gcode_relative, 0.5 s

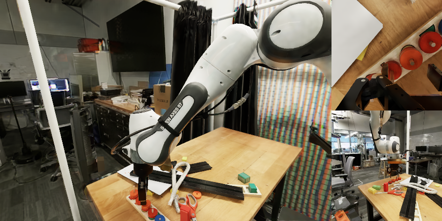R 579 192 58, 2 0 -100, -77 64 -1, 58. Camera 127 479 530, 72 -65 -24, -68 -73 -3

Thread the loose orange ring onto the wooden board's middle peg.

G91 G1 X-0.3 Y0.4 Z48.7 A-0.2 B0.1 C0.0 S81.2
